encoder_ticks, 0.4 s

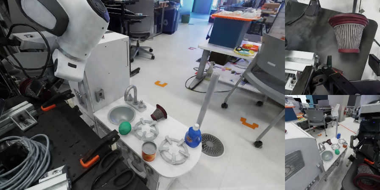R joints 59 31 -45 -145 72 115 19, 302 182 306, -37 54 -75, 89 44 -12, 69. Camera 232 -334 595, 59 56 -59, 70 -71 3
2724,2397,1535,403,2863,3360,2259,69

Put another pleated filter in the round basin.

2709,2423,1545,429,2862,3326,2310,69
